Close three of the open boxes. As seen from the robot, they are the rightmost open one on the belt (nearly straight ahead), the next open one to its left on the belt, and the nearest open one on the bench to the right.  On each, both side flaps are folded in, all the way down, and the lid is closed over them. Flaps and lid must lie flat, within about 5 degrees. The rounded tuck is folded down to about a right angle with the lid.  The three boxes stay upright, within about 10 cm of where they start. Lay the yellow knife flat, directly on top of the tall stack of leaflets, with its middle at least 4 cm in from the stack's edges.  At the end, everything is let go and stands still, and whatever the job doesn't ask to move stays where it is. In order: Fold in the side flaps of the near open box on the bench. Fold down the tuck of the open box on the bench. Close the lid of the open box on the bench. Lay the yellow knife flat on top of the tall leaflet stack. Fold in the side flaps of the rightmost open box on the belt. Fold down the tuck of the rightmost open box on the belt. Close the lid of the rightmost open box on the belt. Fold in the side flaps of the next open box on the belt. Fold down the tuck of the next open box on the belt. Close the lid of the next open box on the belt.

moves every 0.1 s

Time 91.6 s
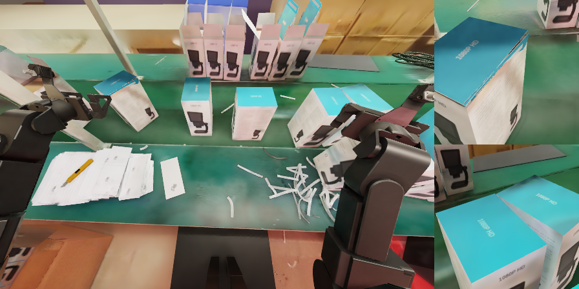C560 R601567314547526584587499452099e582604214 L402574341511537592599501488099e384570221

L502499501
hold
L501502501
hold
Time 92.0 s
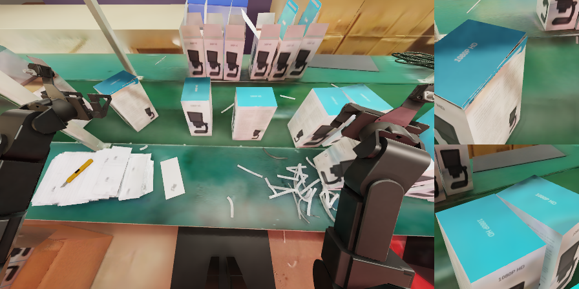C560 R601567314547526584587499452099e582604214 L403574341511536593599501488099e384570221

hold
hold
hold
hold
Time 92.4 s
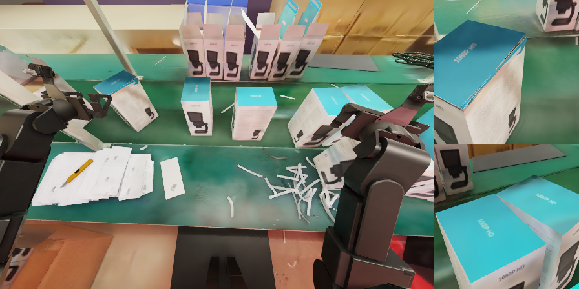C560 R601567314547526584587499452099e582604214 L403574341511536593599501488099e385571221

hold
hold
hold
hold
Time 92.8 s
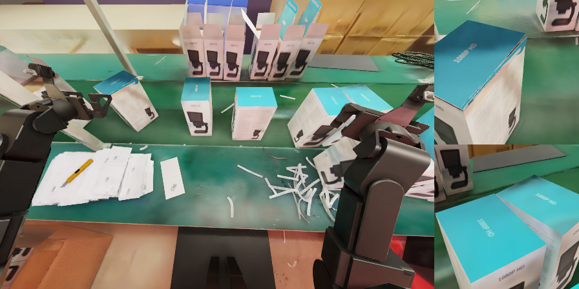C560 R601567314547526584587499452099e582604214 L403574341511536593599501488099e385571221

hold
hold
hold
hold
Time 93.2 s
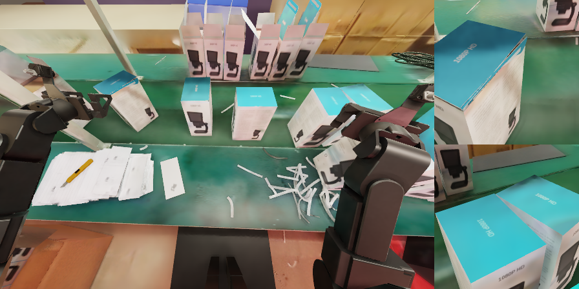C560 R601567314547526584587499452099e582604214 L403574341511536593599501488099e385571221

done
